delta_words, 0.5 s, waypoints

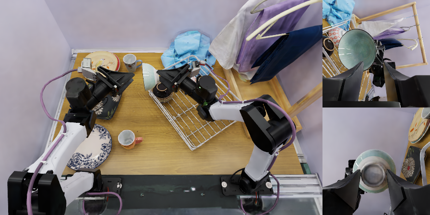R 0 617 502, -74 -14 66, 1 98 21, 49. L -118 564 449, 60 0 80, 24 -96 -17, 39. Camera 853, 0 87 49, 100 0 0

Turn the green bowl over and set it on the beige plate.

R right 0 tipaway 0 close 40 L right 33 away 36 cw 4 tipleft 2 close 1
